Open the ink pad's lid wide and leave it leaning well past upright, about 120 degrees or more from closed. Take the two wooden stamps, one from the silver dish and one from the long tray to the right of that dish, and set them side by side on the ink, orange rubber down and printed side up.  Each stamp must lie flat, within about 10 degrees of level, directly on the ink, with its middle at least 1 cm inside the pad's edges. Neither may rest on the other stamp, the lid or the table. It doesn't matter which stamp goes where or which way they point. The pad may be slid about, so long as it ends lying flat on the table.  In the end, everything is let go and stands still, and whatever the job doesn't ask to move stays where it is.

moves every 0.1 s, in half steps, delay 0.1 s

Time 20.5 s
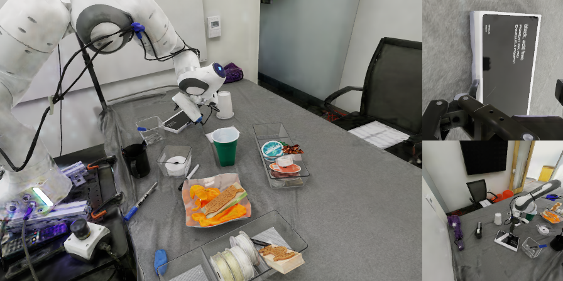C534 R452638504444574536438433541084e431514408

R498498502
R498498502
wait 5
R507500495
R515500492
R516502488
R516504486
R514510488
R513514490
R509516493
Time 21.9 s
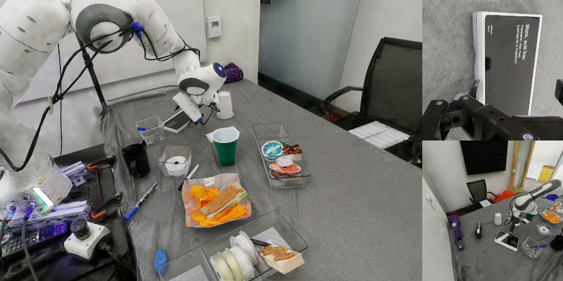C534 R453638503444574536438433541084e431513408

R508518497
R506520499
R504522499
R504524501
R504524501
R505524503
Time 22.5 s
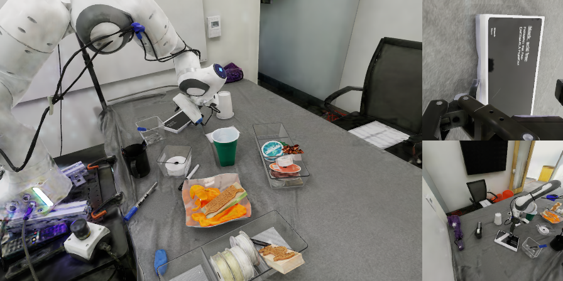C534 R453639503444574536438433542084e431514408

R506522503
R506520503
R508518503
R508518503
R508516503
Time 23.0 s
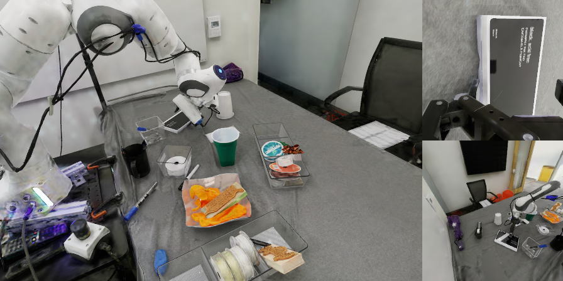C534 R453640503444574536439433542084e431514408

R508512503
R506508503
R500500500500500500500
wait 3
R505500505
R510500511500500498500
R514500516
R515500520
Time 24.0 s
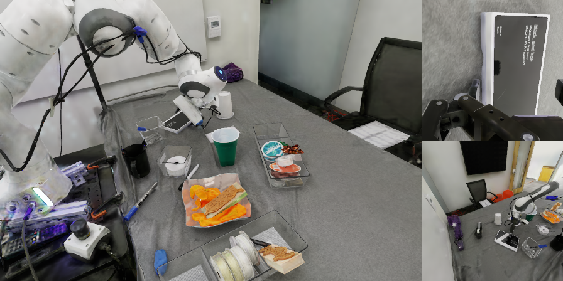C534 R453641503444574537439433542084e432516408

R512502516
R508502511
R503500506
R498500502
R496500503
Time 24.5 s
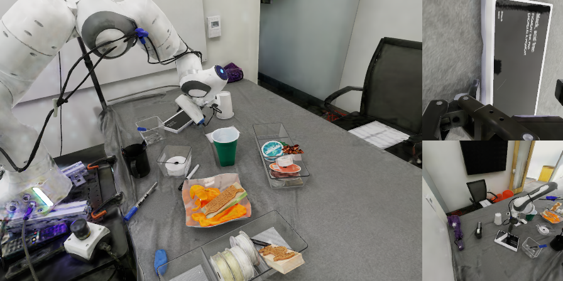C534 R455641506445574538438433541084e432517410

R492500503
R491500505
R491500505
R491500505
R490498503
R490498503
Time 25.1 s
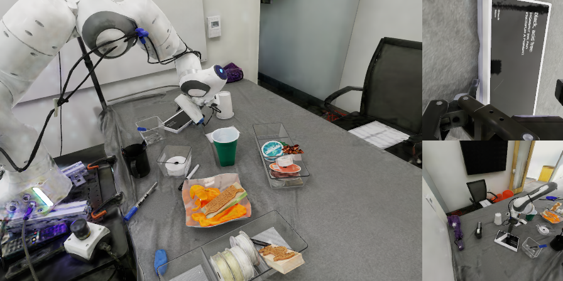C534 R454641507444574537438433541084e432517410

R490496503
R489496506
R489494506
R489494506
R489492506
R489492506
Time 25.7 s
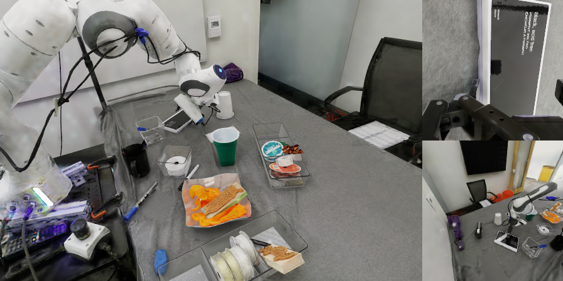C534 R453641508444574537438433541084e431517411

R489490506
R487488506
R487488506
R487486506
R487484506
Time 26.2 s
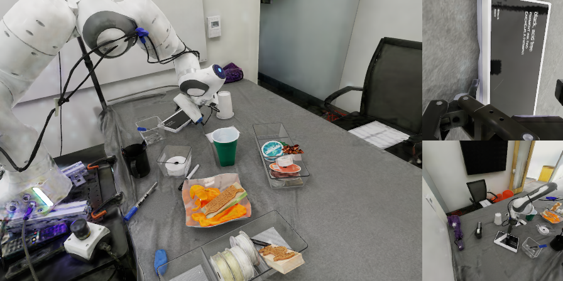C534 R452641508444574536438433541084e431517411

R485484506
R484482504
R484480504
R486480502
R486480500
